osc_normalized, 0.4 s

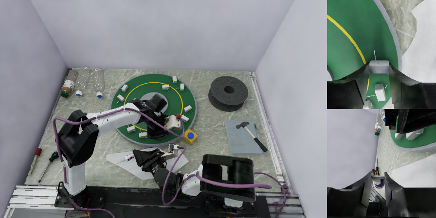R 169 71 115, 85 53 -9, 12 -35 -93, 26. L 284 -9 46, 0 -45 -89, -100 -2 1, 38. Camera -104 -44 867, 54 2 -84, 3 -100 0

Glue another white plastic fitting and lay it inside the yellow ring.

[0.000, 0.000, 0.000, 0.000, 0.000, 0.000, 0.54, 0.003, 0.028, 0.315, 0.013, 0.007, 0.028, 1.00]
